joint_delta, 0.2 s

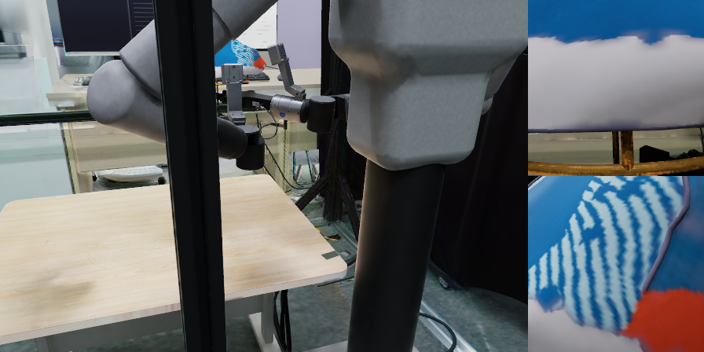R joints 31 11 -75 -81 30 -13 -20, 442 222 323, 66 75 7, 75 -66 0, 31. L joints -2 51 56 -103 -30 -28 52, 447 237 266, 100 2 -1, 2 -100 0, 4. Camera -570 431 513, 89 -28 -37, -30 -96 1

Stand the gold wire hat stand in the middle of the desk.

R478546493445493505487539 L514535494494486468491496
